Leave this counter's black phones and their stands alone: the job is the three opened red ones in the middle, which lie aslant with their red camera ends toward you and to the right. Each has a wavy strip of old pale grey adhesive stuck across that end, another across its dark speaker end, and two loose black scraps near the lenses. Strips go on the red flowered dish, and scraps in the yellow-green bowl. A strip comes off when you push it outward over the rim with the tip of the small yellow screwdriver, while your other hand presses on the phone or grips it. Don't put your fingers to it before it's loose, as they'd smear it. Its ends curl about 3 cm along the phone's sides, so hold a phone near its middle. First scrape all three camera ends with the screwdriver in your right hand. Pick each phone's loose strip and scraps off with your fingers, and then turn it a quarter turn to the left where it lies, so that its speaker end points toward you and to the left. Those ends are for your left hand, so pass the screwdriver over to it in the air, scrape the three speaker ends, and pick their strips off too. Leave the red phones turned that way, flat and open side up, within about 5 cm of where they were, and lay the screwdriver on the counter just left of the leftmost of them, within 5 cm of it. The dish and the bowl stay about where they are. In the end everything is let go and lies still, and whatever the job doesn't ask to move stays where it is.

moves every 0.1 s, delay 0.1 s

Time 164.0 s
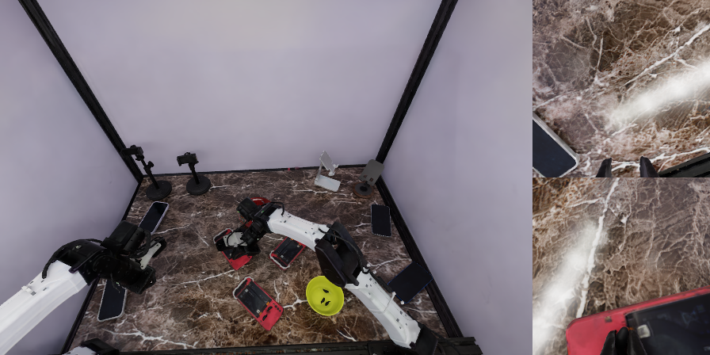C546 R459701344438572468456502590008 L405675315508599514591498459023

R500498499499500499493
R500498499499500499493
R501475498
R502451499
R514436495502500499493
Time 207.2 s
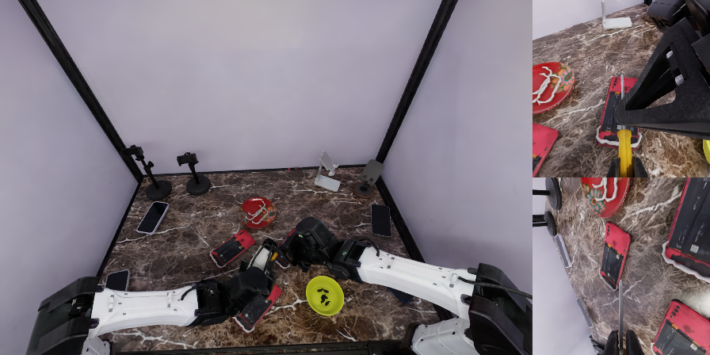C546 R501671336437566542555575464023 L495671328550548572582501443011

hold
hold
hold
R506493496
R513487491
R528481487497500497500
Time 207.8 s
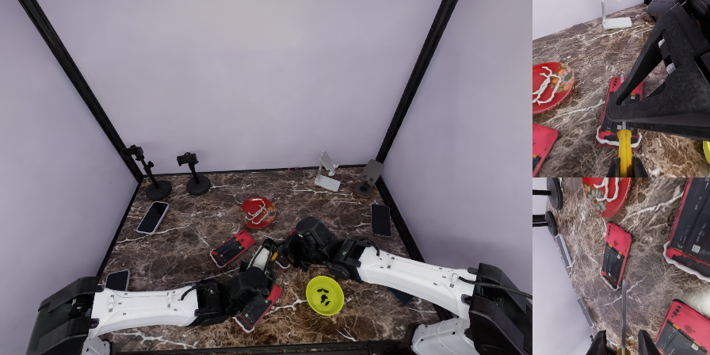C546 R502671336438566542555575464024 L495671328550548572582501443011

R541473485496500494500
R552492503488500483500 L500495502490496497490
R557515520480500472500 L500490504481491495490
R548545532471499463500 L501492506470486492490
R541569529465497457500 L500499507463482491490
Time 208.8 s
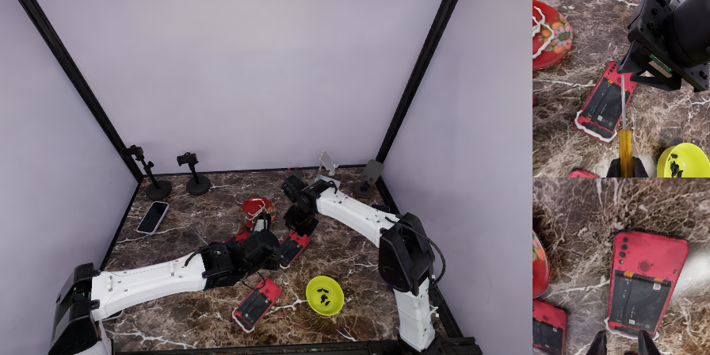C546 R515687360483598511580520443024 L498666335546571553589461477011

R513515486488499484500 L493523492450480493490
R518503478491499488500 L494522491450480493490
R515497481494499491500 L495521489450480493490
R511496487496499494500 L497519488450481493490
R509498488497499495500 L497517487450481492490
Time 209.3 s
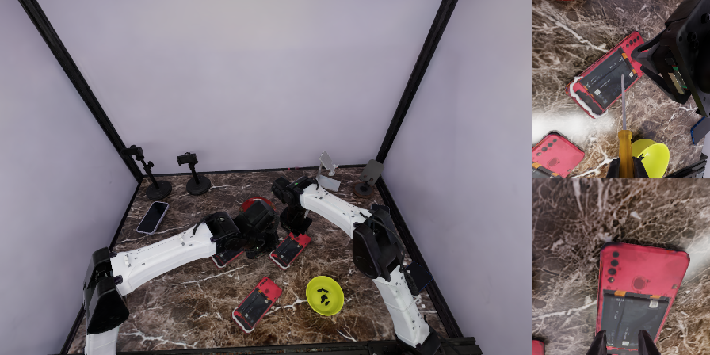C546 R516693361496600501582504443024 L498670339548584525582447523011

R507498490498499496500 L498515486453482493490
R505498493499499497500 L498513486456484494490
R503498495 L500509485464488495490
R502498497 L500506485470491496490
R502498498 L500504484479495498490
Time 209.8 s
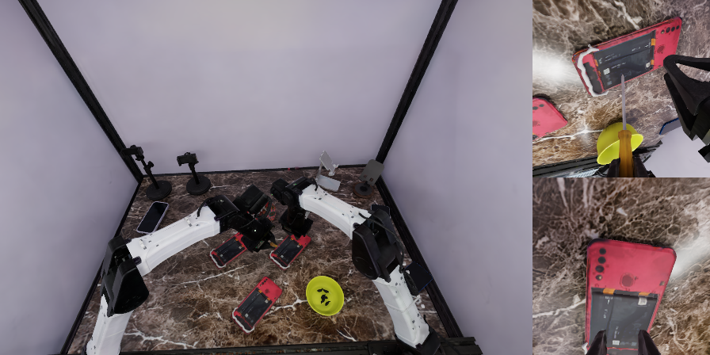C546 R517693359500600499583499444024 L498674341556583499567456561011

R501497500 L500502485485498499490
R500496501 L500503487489499501490
R498496502 L499504489491500501490
R498497502 L498504490492500502490
R499499502 L498505490493500502490
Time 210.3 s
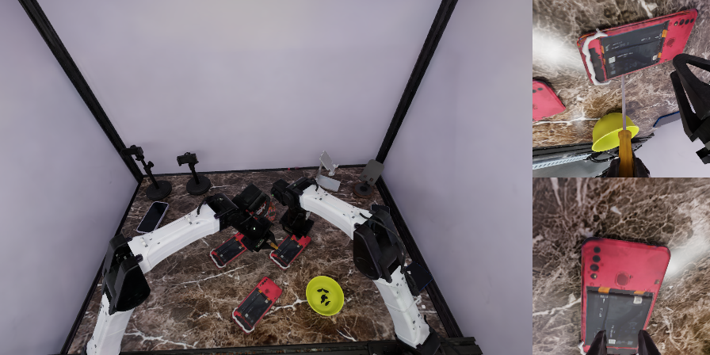C546 R518692358500600499583499444024 L498673339559581492563461567011

L498505492494500502490
L498504494496500501490
L499502496
hold
hold
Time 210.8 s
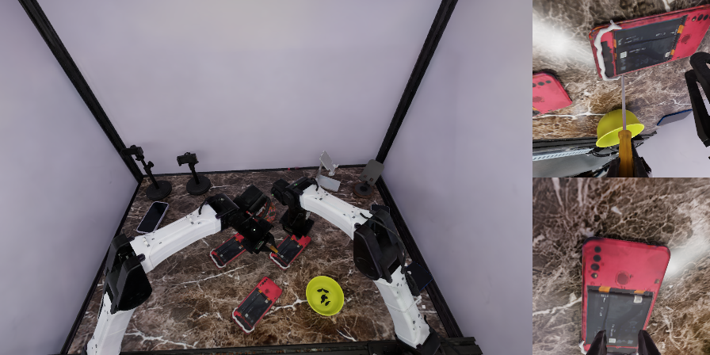C546 R518692358500600499583499444024 L498674337558581488563465569011

hold
hold
R499516500500501500477 L502505501501501499490
R498532500500501500477 L504510501502502498490
R498535500499501500489 L503515501
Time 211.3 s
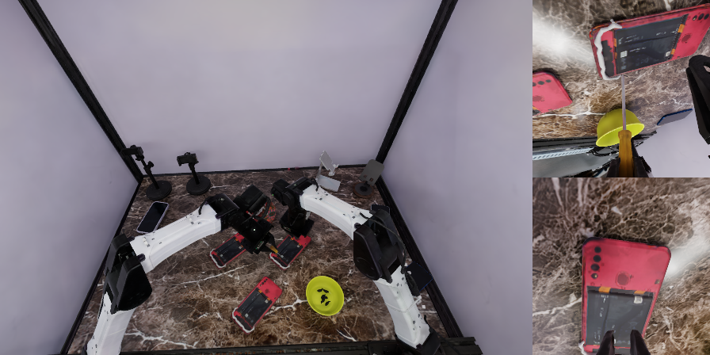C546 R518693358501600499583499444006 L498674337558581488563465569011

R496530502 L502520500501501499490
R496522505 L501519500
R499524502499502499500 L502515500
R503526498497502497500 L502513501
R505526497496502496500 L501512500502501499490
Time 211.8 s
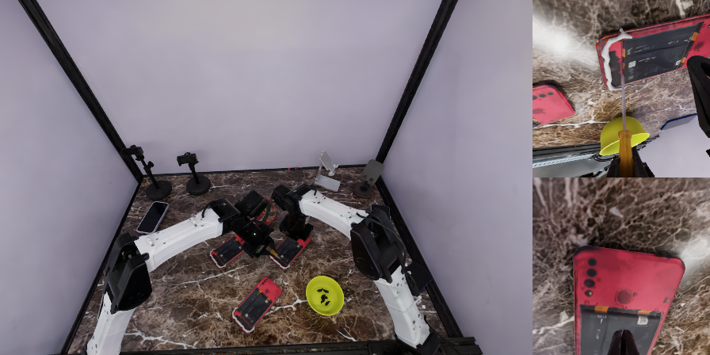C546 R518699358500600500583500444000 L498680336557581487563466569011

R507529496496502495500 L501509500
R509532495495502494500 L500507500
R508530495495502495500 L497509497501501501490
R506526497496502496500 L494510495
R505522498497502496500 L491511493
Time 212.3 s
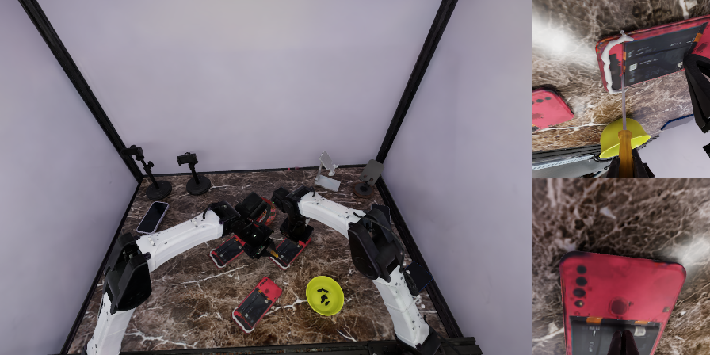C546 R519702357502600499583498444000 L498682336559580487563465569011

R505520498497502496500 L489512491
R505520498497502496500 L488513490
R505520498497502497500 L487514489500500503490
R504518498497502497500 L486515488499500504490
R504516498497502497500 L485516486498500505490
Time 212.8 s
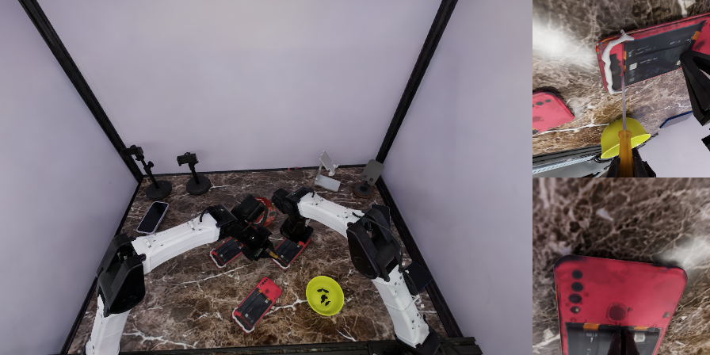C546 R519703357503600498583497444000 L497682335561578489562461568011

R504516498497502497500 L484517485498501506490
R504516498497502497500 L482518484498501506490
R504516498497502498500 L481519483497501507490
R504516498497502497500 L479520481496500508490
R504516498497502497500 L478519479495500508490
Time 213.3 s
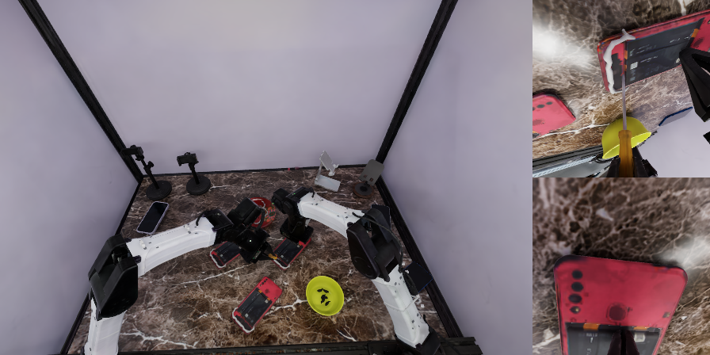C546 R519703357503600498583497444000 L497682335564576492560457567011

R503516497497501497500 L476518477495500509490
R503516498497501497500 L474517476494501510490
R504516498497502498500 L472516474494501511490
R504516498497502497500 L473515474494501511490
R504516498497502497500 L473515475494500510490
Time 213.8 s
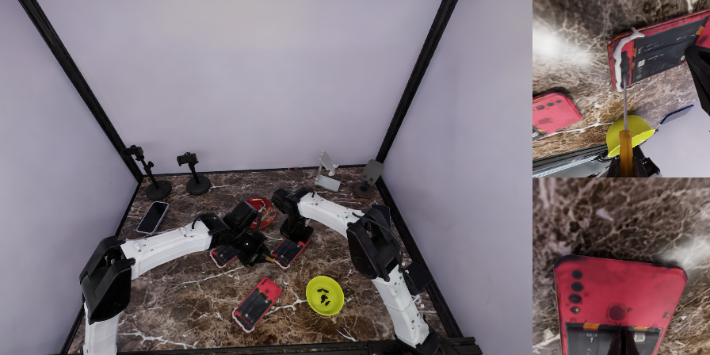C546 R519703357503600498583497444000 L494683332565576492560456567011

R503516497497501497500 L475512476495500510490
R504516498497502498500 L476510477494500510490
R504516498497502498500 L478508478494500510490
R504516498497502497500 L483505482495500508490
R503516497497501497500 L488494488497500507490
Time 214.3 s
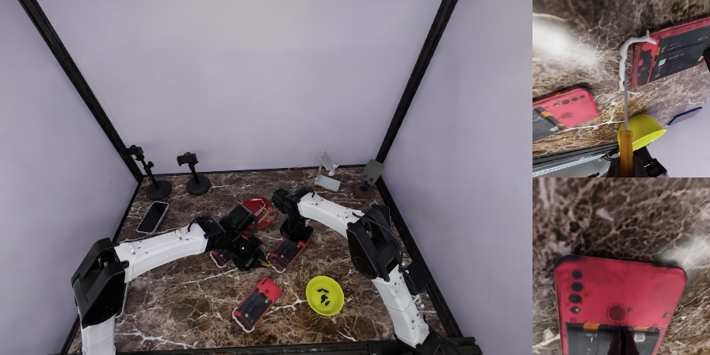C546 R519703357503600498583497444000 L491684329562578490562460568011

R503516497497501498500 L491485490497500506490
R504516498497502498500 L493474493498500506490
R504516498497502497500 L497465497499500504490
R503516497497501497500 L500470499
R503516497497501498500 L499481499
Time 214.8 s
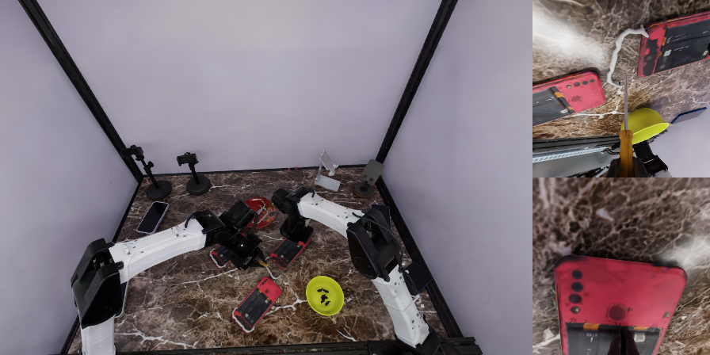C546 R519703357503600498583497444000 L490678328559580487563465569011

R504516498497502498500 L497493496
R504516498497502497500 L497495497
R503516498497501497500 L499494499
R503516497497501497500 L501494500
R503516498497502498500 L501493501
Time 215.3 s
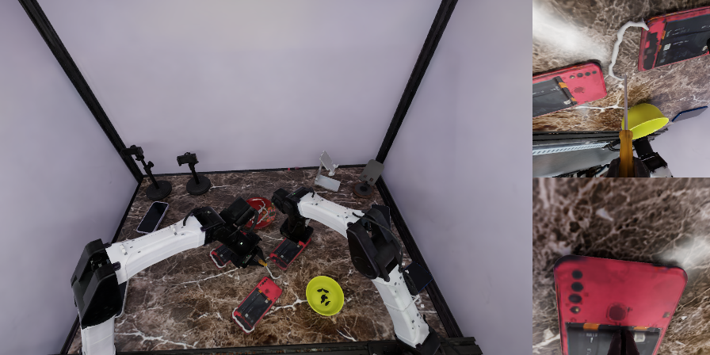C546 R519703357503600498583497444000 L489676327557581485564468570011

R504516498497502498500 L501493502
R504516498497502498500 L501493503
R503516498497501497500 L501493503
R503516497497501497500 L501493502
R503516497497501498500 L500496501
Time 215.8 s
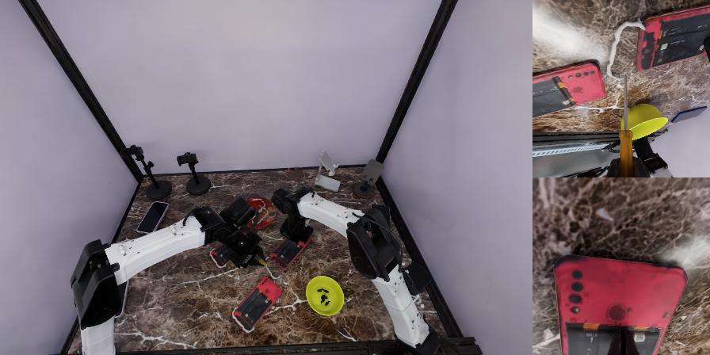C546 R519703357503600498583497444000 L489675327557581487564466569011

R504516498497502498500
R504516498497502497500
R503516497497501497500 L500502500
R503516497497501498500 L500502500
R503516498497501498500 L500502500
R504516498497502497500 L500502500
R503516498497501497500 L500502500
R503516498497501498500 L500502500
R504516498497502498500 L500502500
R504516498497502498500 L500502500
R503516497497501498500 L500502500
R503516497497501497500 L500502500
R503516497497501498500 L500502500
R502502499499501499500 L491494485500502501490
R500487501500500500500 L481487469501505502490
R494470493 L468487448501507504490
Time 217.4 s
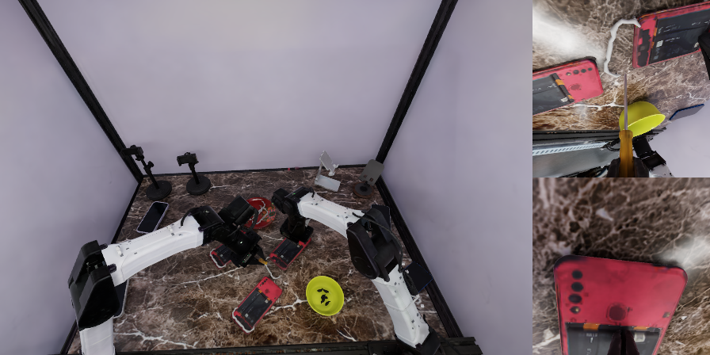C546 R519703357503600498583497444000 L488674325557581487564466569011

R488453486499500502500 L460489433502510504490
R474458464497500503500 L455496428503511505490
R462469442494500505500 L454503429503511506490
R453478426492501507500 L460513442503509507490
R449485421491502508500 L467520452502507506490
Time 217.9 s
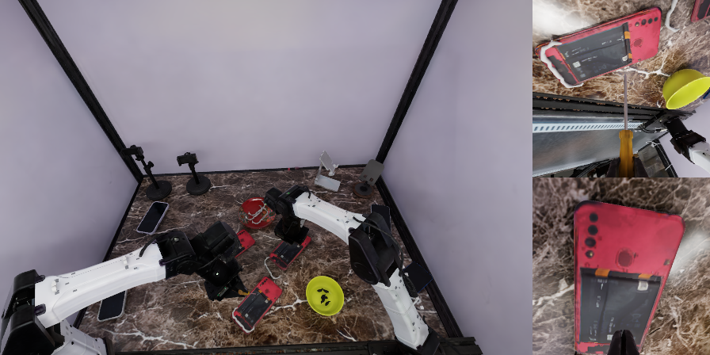C546 R512695349502600497584497446000 L475668301554583483572465560011

R449488424491504509500 L475523468501505506490
R448489428492505510500 L482522478501503505490
R452488436492506511500 L491514490501501503490
R454487442493506511500 L496510496
R464486456494506510500 L497507499
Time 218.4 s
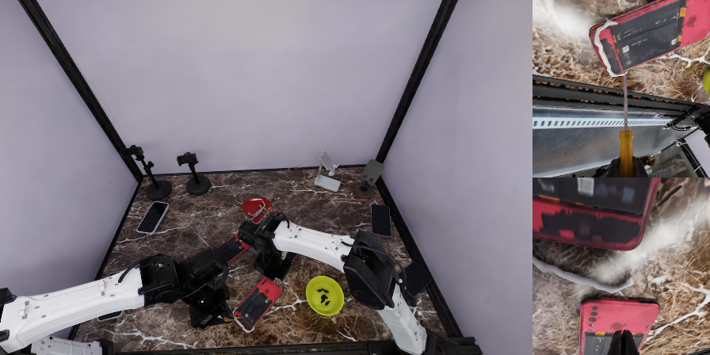C546 R494696318498599487585495448000 L468673289549585481577467554011

R473486468495506508500 L497507499
R483486481496505507500 L496508499
R490486489497504506500 L496508498
R493486493498503505500 L496507498
R495487494498502504500 L498504499
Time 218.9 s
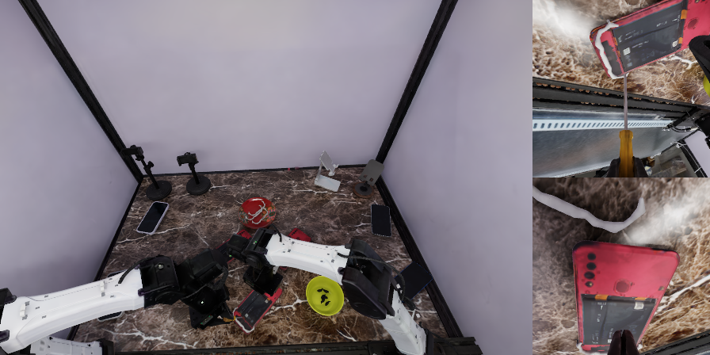C546 R488696311494599484583496445000 L467674289549585481577468554011

R495486494498501504500
R495486494498501504500
R496487495499501504500
R496489496499501503500
R498494497
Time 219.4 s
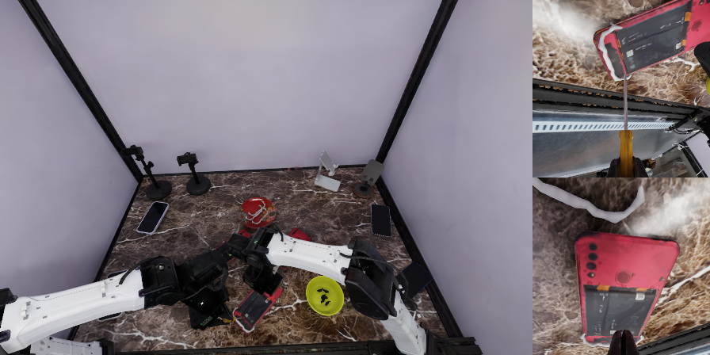C546 R487693311491598483582498443000 L467674289548586481578468554011

R500500498
R501503499
R501503500
R500503500
R500503501
R500503501
R500503501
R500503501
R500502501
R500502500
R500502500
R500502501
R500502501
R500502500
R500502501
R500502501
R500518501 L504504502501500499490
R501533502 L508509504501500497490
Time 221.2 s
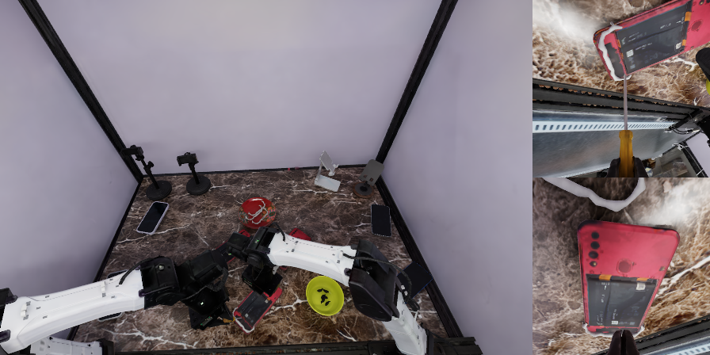C546 R487692310489598483582499443000 L467674289548586481578468554011

R502535501 L508514503
R503532501 L506519502
R502522503501500500500 L504519501500500500490
R504515504502500499500 L503518501
R508515504501500497500 L502516501
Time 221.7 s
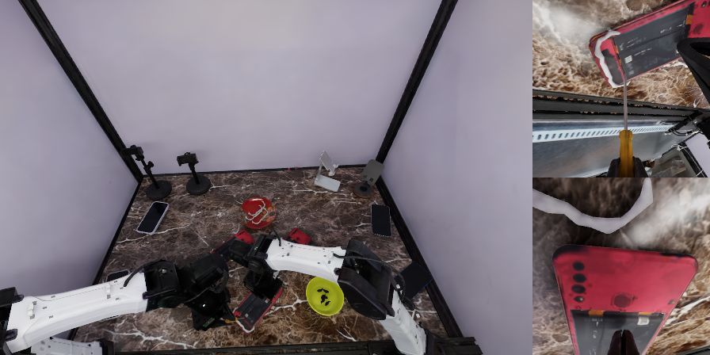C546 R487701310491598482582497443000 L468678289550585482577466554011

R512517503501500495500 L501515501499500501490
R515519503500501494500 L500513500
R518519503501501493500 L500512500499500502490
R518519503501501493500 L497510497
R517519502501500493500 L495510495
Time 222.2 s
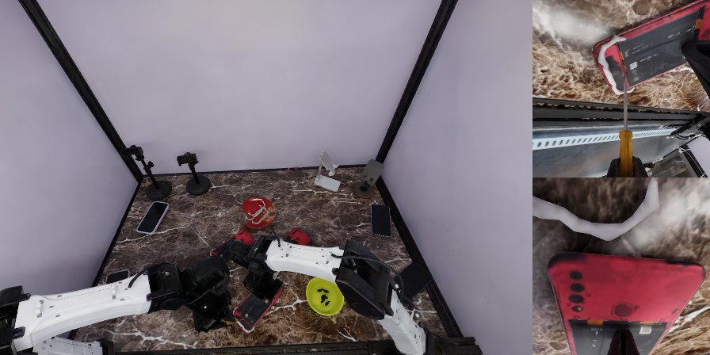C546 R487703310491598482582497443000 L468681289550585482577466554011

R517518502501500493500 L493509494
R517518503501500493500 L493508493
R517518503501501493500 L491509492499500503490
R517518503501501493500 L489510491498500504490
R517518503501501493500 L487511489498500504490
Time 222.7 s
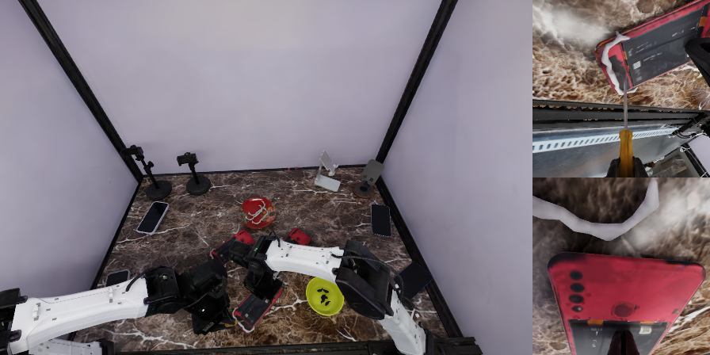C546 R487703310491598482582497443000 L467682288551584483577464553011

R517518503501500493500 L485513488497500504490
R517518503501500493500 L484514486497500505490
R517518503501500493500 L484514485496499506490
R517518503501501493500 L482515483495499507490
R517519502501501493500 L480516482494500507490
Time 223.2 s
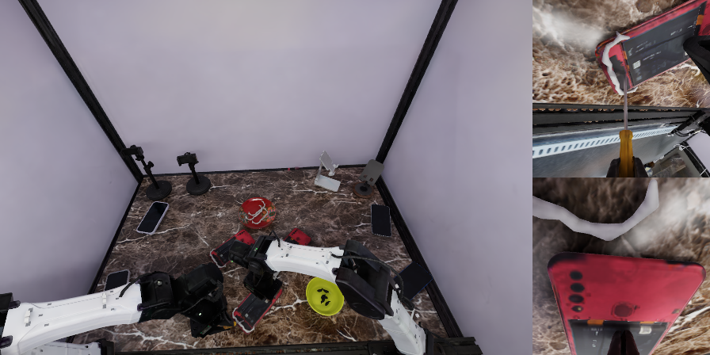C546 R487703310491598482582497443000 L467683287554583486575460552011

R517518502501501493500 L479515481494500508490
R517518502501500493500 L477514479493500509490
R517518503501501493500 L476513477492500509490
R517519503501501493500 L475513479492500509490
R517518503501501493500 L476513481493500509490
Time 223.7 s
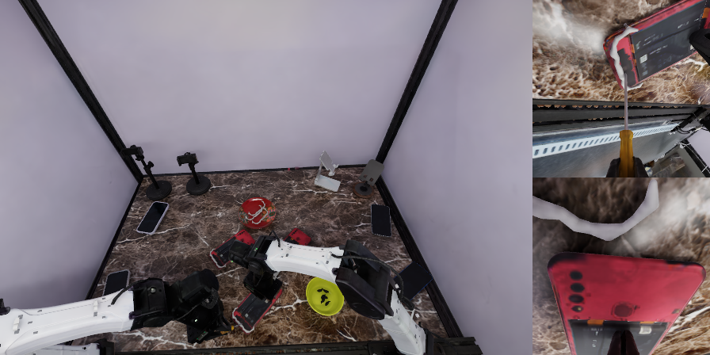C546 R487703310491598482582497443000 L465683284556582487574458551011

R517518503501501493500 L475513479493500510490
R517518503501500493500 L476511479493500510490
R517518503501500493500 L477510480492500510490
R517519503501500493500 L483505486493500508490
R517519503501501493500 L486505489494500507490
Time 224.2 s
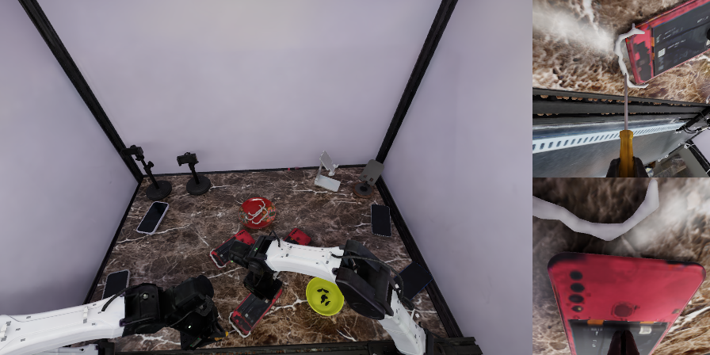C546 R487703310491598482582497443000 L461683281552584486576461552011

R517518503501501493500 L493494494495500505490
R517518503501501493500 L498483498496500503490
R517519503501500493500 L501472500497500502490
R517518502501500493500 L505463503
R517518502501500493500 L504471502
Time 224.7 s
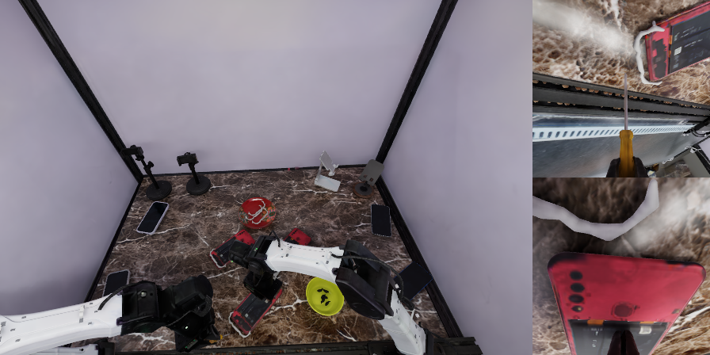C546 R487703310491598482582497443000 L459679280548586483578467553011

R517518503501501493500 L501482501
R517519503501501493500 L497494499497500502490
R517518503501501493500 L498496499497500501490
R517519502501500493500 L500494500
R517518503501500493500 L502494500
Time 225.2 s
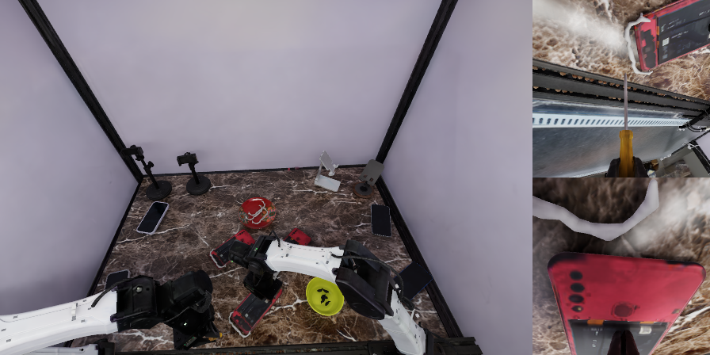C546 R487703310491598482582497443000 L459676279547586482578468553011

R517519503501501493500 L502494501
R517518503501501493500 L503495502
R517518503501501493500 L502498501
R517519503501500493500
R517518503501500493500
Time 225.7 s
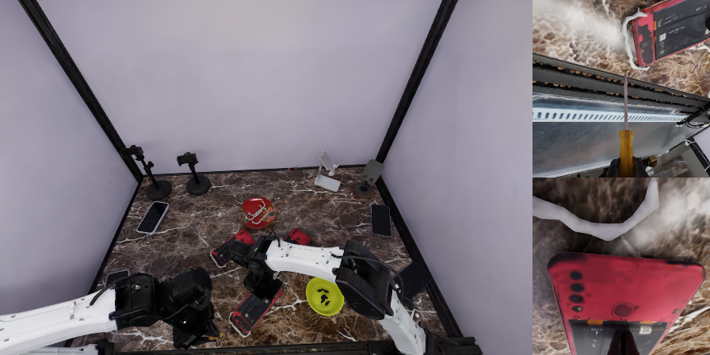C546 R487703310491598482582497443000 L460674280548585481578468554011

R517518503501500493500
R517519502501501493500 L508502507501501500490
R517518503501501493500 L517502514501502499490
R517518503501501493500 L522506519
R517518503501500493500 L523509520502501497490
R517518503501500493500 L517512513502501496490
